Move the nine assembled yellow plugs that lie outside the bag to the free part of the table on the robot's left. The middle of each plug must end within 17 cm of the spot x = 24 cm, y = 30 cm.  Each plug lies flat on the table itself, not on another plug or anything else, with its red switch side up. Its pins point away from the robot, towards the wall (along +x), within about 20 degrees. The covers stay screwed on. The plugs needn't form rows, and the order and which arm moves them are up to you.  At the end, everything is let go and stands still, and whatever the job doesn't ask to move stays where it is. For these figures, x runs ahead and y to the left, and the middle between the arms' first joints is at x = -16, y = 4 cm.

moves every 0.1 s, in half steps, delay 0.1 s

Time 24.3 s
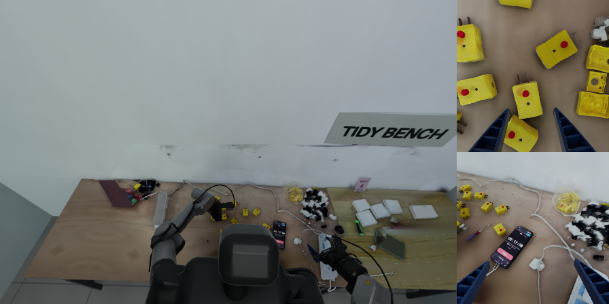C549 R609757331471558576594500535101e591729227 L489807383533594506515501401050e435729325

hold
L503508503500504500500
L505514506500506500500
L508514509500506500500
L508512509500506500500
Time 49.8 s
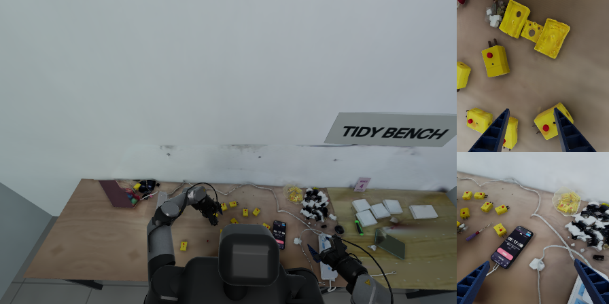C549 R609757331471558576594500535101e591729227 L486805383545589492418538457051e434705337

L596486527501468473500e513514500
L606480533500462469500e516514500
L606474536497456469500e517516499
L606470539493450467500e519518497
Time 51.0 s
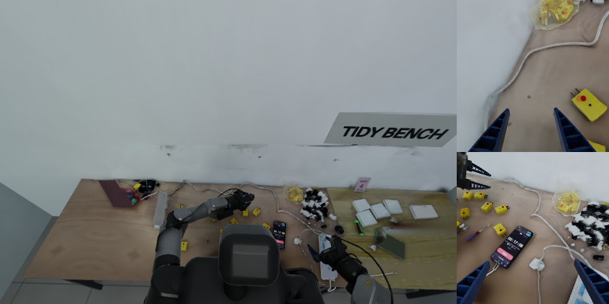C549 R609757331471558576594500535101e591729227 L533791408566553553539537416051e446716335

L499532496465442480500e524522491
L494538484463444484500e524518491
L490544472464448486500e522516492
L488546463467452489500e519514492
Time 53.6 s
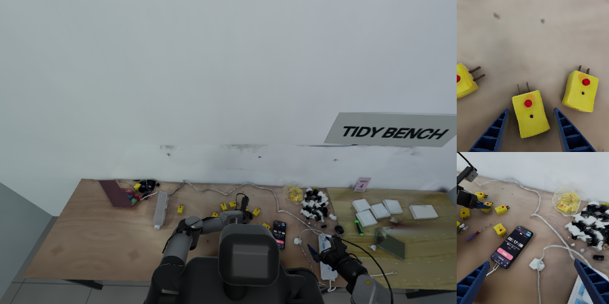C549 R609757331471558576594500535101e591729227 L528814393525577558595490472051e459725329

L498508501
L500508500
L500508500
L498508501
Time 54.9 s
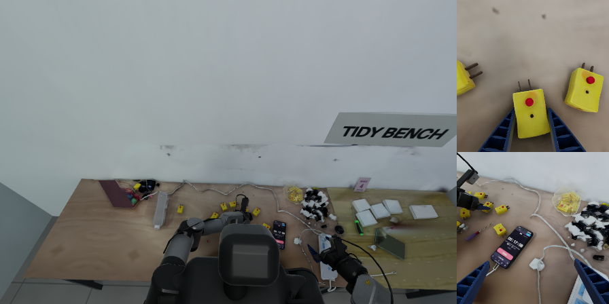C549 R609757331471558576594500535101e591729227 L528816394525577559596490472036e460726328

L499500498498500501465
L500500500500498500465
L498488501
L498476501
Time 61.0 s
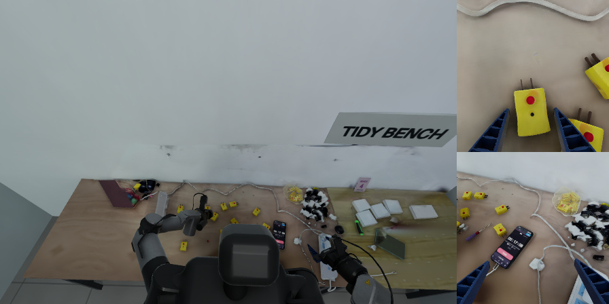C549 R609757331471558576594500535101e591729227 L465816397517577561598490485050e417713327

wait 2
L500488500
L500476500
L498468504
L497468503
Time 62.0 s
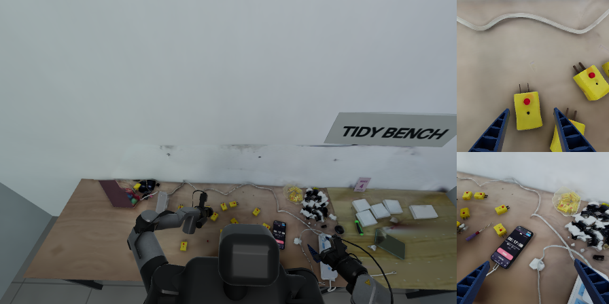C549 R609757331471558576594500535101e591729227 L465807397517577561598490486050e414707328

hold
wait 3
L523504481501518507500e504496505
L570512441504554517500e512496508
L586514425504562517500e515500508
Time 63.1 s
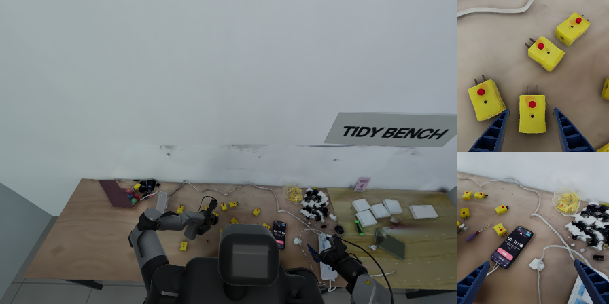C549 R609757331471558576594500535101e591729227 L477810387528578556590500455050e416706329

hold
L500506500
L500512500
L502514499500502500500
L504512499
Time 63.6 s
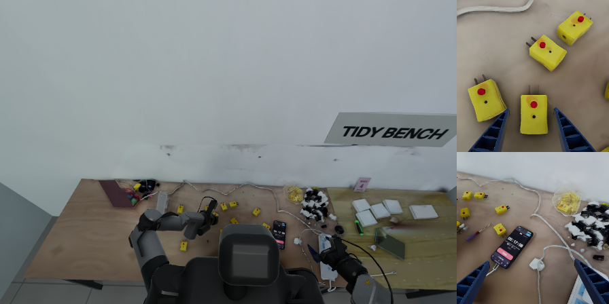C549 R609757331471558576594500535101e591729227 L476811387528578556589500455050e416707329

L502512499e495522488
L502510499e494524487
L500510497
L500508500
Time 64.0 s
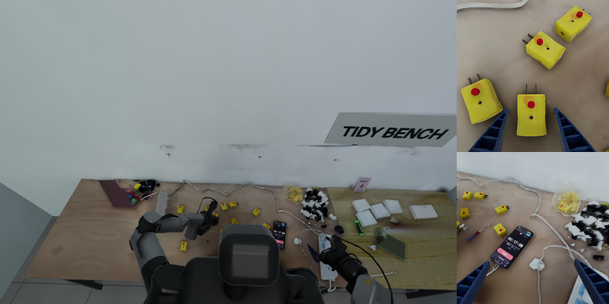C549 R609757331471558576594500535101e591729227 L477813387529578556589500455051e416710327

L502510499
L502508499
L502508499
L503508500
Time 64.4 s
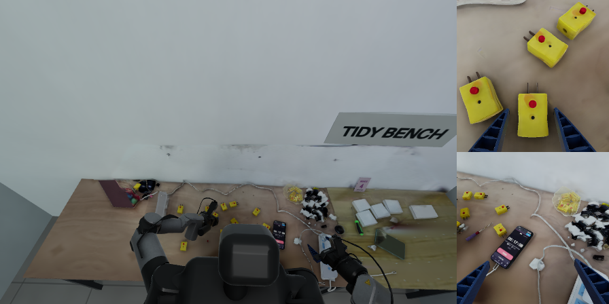C549 R609757331471558576594500535101e591729227 L477814387528578556589500455051e416711327

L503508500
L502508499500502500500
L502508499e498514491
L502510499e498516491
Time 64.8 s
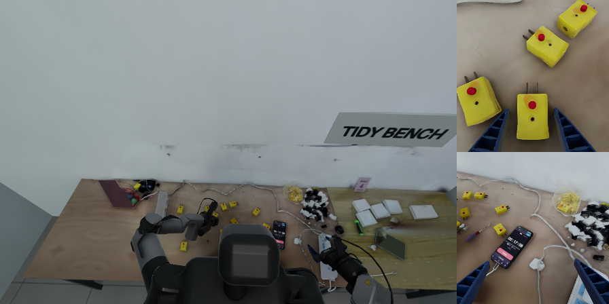C549 R609757331471558576594500535101e591729227 L477816387529578556588501453051e416713327

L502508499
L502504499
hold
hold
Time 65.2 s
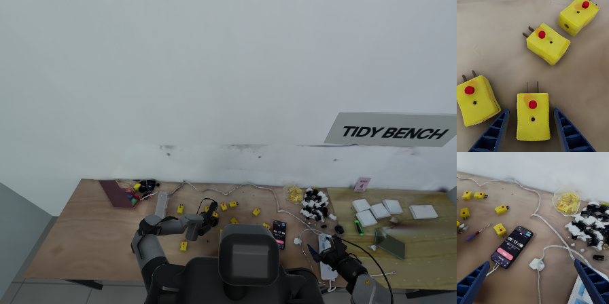C549 R609757331471558576594500535101e591729227 L477817387529578556589500454051e416714326

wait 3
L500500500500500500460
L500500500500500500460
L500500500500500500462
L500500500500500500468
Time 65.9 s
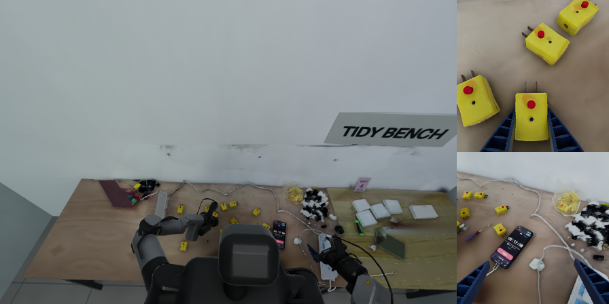C549 R609757331471558576594500535101e591729227 L477817387529578556589500454033e416714326

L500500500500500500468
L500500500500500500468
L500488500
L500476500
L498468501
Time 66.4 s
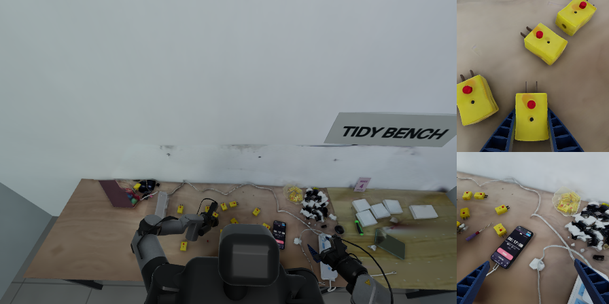C549 R609757331471558576594500535101e591729227 L477816387529578556589500454033e416714326

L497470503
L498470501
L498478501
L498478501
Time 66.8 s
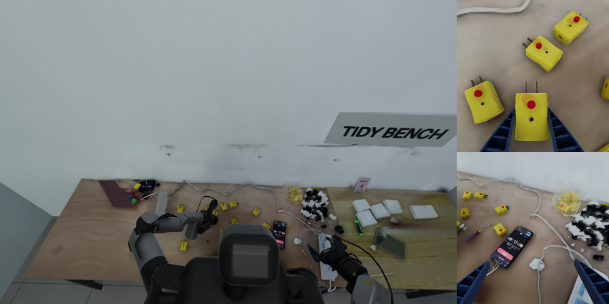C549 R609757331471558576594500535101e591729227 L477809387529578556589500454033e414709327

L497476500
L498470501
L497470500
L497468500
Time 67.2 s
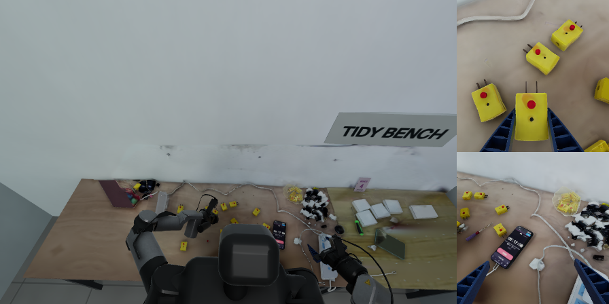C549 R609757331471558576594500535101e591729227 L477804387529578556589500454033e413705327

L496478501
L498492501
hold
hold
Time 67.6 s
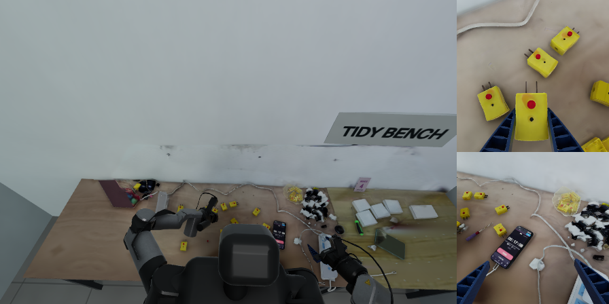C549 R609757331471558576594500535101e591729227 L477802387529578556589500454033e411704327

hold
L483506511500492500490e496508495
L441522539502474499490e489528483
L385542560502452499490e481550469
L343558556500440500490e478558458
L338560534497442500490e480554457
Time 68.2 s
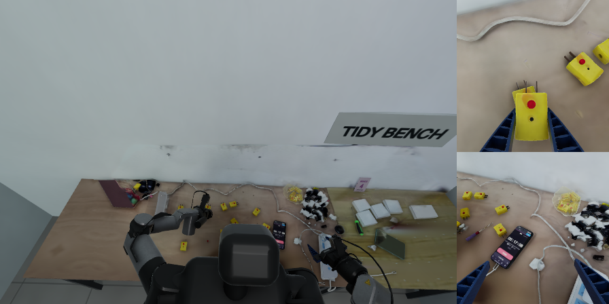C549 R609757331471558576594500535101e591729227 L457809397512577563598500481033e409710323

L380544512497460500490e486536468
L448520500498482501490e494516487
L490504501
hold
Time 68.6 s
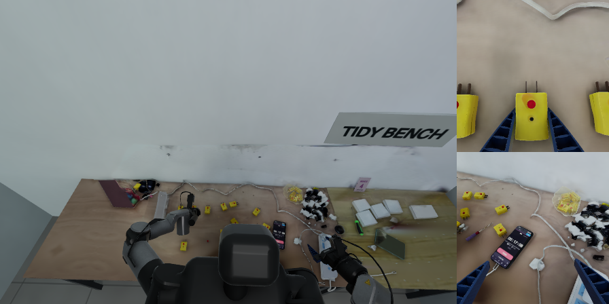C549 R609757331471558576594500535101e591729227 L441814398500578563600501499033e407715318

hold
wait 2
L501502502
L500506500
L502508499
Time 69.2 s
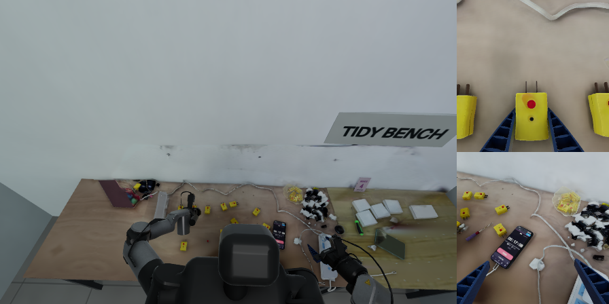C549 R609757331471558576594500535101e591729227 L442814399500578563600501499033e408716318

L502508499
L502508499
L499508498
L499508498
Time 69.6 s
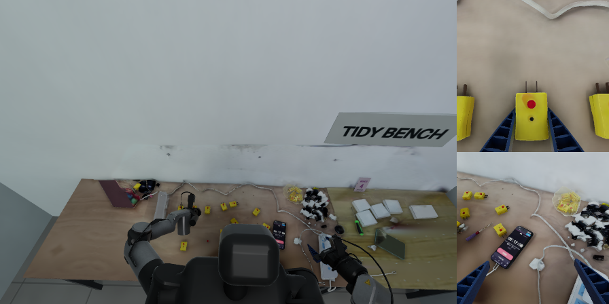C549 R609757331471558576594500535101e591729227 L442816399500578563600501499033e408717318

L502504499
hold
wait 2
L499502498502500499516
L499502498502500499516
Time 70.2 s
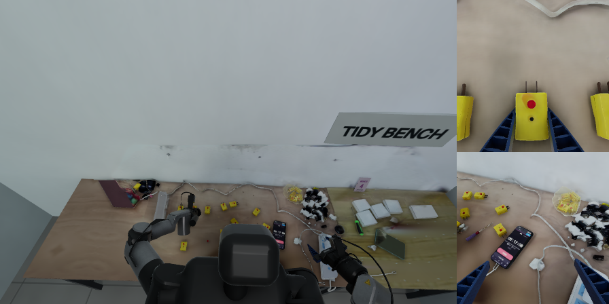C549 R609757331471558576594500535101e591729227 L442816399500577563600500499034e408717318

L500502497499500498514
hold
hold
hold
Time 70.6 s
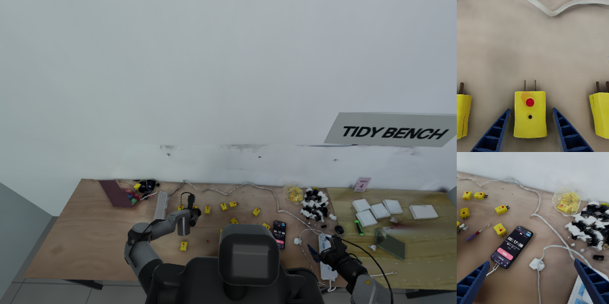C549 R609757331471558576594500535101e591729227 L442816399501578563600500499047e408717318

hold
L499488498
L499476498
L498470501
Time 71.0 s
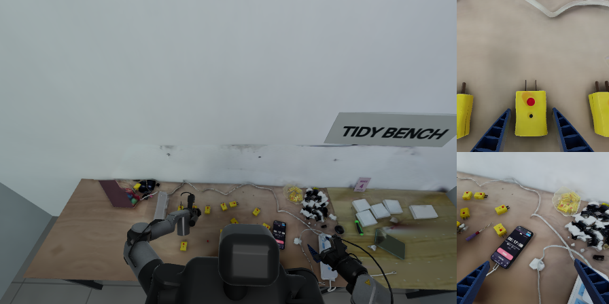C549 R609757331471558576594500535101e591729227 L442814398501578563600499499047e407716318

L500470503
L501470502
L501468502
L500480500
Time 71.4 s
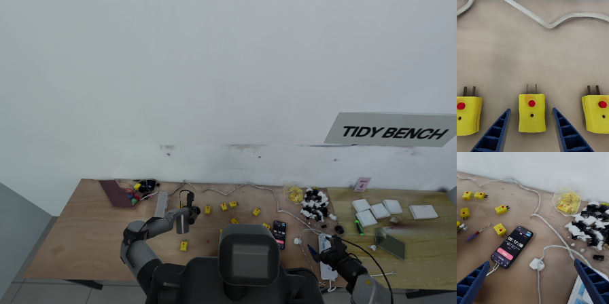C549 R609757331471558576594500535101e591729227 L442808399501578563600499499047e405712318

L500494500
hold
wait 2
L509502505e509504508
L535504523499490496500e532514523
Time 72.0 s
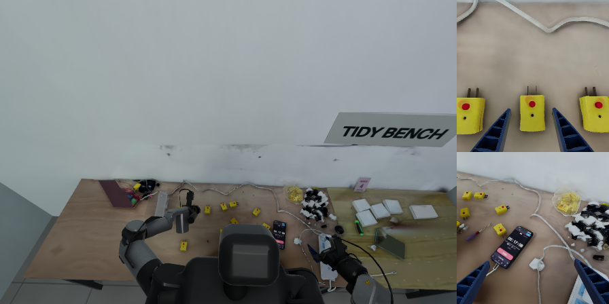C549 R609757331471558576594500535101e591729227 L442808399501578563600500499047e407712320

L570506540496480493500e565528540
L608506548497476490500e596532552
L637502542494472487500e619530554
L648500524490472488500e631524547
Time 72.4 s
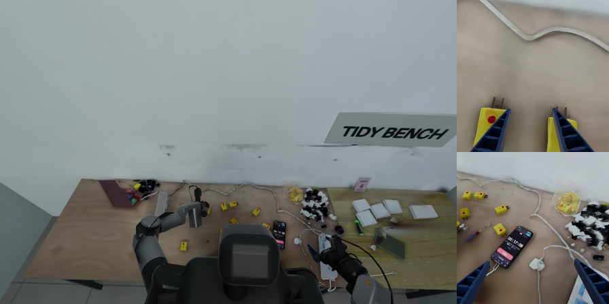C549 R609757331471558576594500535101e591729227 L461810406495580559598494517047e423717327

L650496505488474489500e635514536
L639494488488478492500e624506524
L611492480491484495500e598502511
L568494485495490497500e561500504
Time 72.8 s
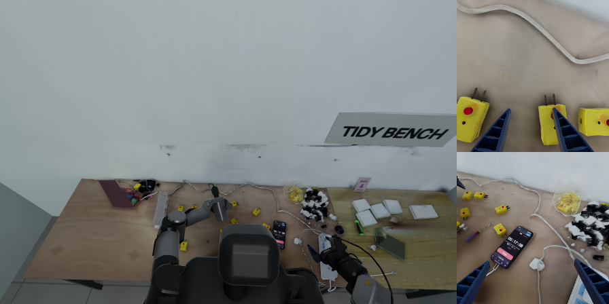C549 R609757331471558576594500535101e591729227 L486810405491585552594490532047e444719333

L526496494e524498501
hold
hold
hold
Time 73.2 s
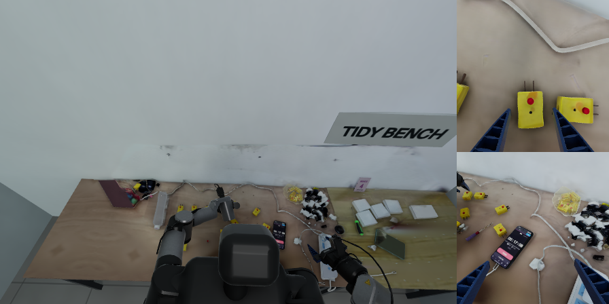C549 R609757331471558576594500535101e591729227 L492809404491586550593490535047e450719333

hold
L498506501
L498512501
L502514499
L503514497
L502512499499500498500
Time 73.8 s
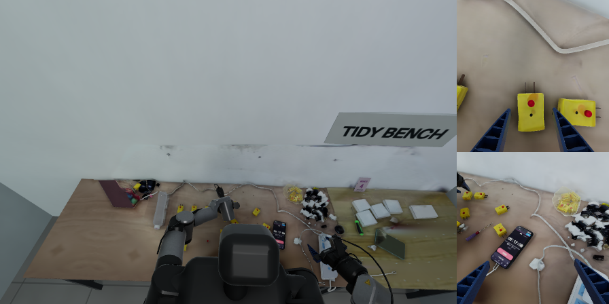C549 R609757331471558576594500535101e591729227 L491810404490586550593490536047e451720333

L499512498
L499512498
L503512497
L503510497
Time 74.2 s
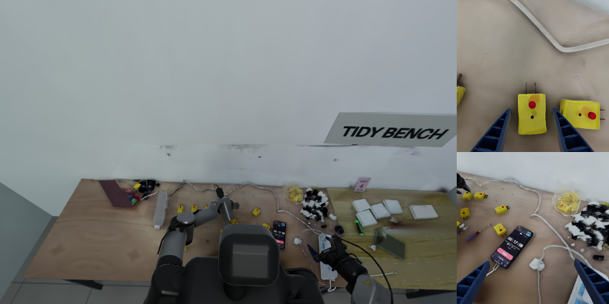C549 R609757331471558576594500535101e591729227 L491812404491586550593489536047e452721332

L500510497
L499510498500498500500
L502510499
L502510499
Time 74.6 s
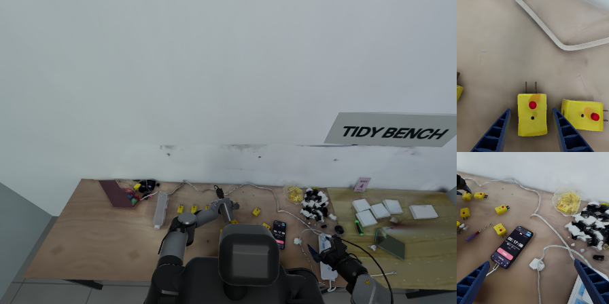C549 R609757331471558576594500535101e591729227 L491814404490586550592489537047e453722332

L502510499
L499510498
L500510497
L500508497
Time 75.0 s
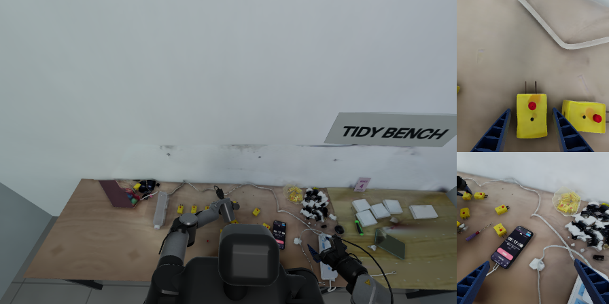C549 R609757331471558576594500535101e591729227 L491815404490586550592489537047e454722331

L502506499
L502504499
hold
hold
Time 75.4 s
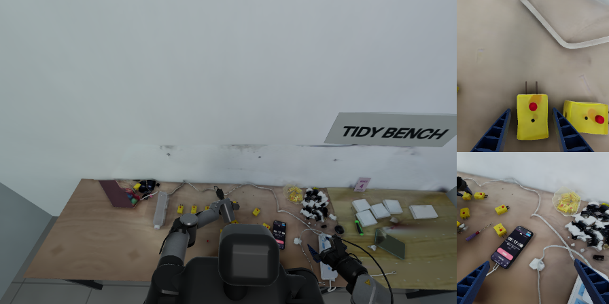C549 R609757331471558576594500535101e591729227 L491816404490586550592489537047e455723331

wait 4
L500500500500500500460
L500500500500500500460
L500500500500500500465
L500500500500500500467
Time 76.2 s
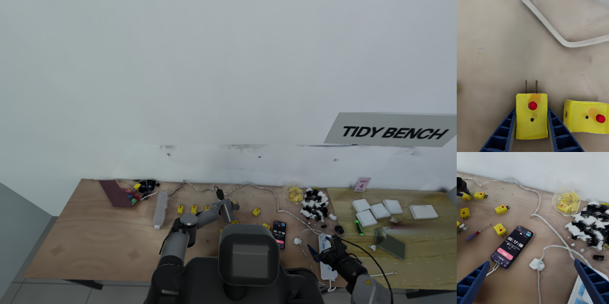C549 R609757331471558576594500535101e591729227 L491816404490586550592489537034e455723331

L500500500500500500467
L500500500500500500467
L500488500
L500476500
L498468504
